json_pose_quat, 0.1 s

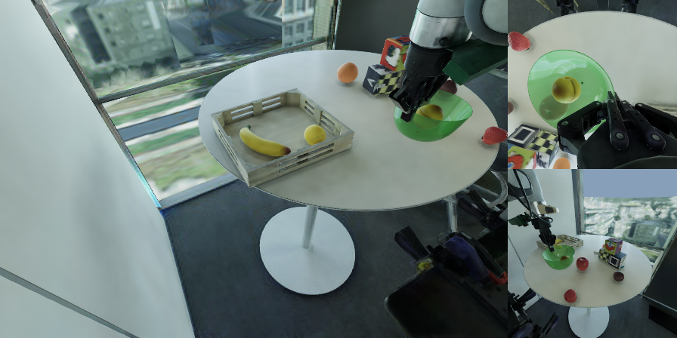R 440 38 118, 3 -13 -99, 1 99 -13, 3. Camera 152 530 448, 66 -25 -71, -43 -90 -8
{"arm": {"position": [0.440, 0.038, 0.118], "rotation": [0.016, 0.004, 0.998, -0.066], "gripper": 0.003}}

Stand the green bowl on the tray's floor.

{"arm": {"position": [0.434, 0.040, 0.122], "rotation": [0.002, -0.006, 0.998, -0.060], "gripper": 0.000}}
